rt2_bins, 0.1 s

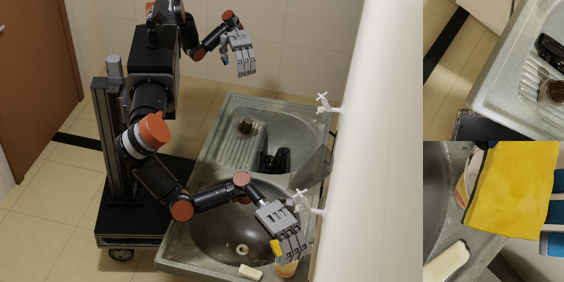R 606 -719 149, 8 -2 -100, 0 100 -2, 52, tips -99 -58 141, -111 -129 142, -81 -140 137, -53 -154 133. L 410 360 163, 1 -1 -100, 72 -69 1, 99, tips -103 48 144, -132 166 143, -102 181 142, -71 192 139. Base. Head 0 43. Camera 346 -1852 1720, -2 73 -69, 100 2 0

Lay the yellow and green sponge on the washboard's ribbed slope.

0 120 131 135 126 126 126 163 128 128 128 128 128 128 128 128 128 128 128 128 128 128 128 128 128 128 81 128 128 128 128 128 128 128 128 128 128 128 128 128 128 128 128 128
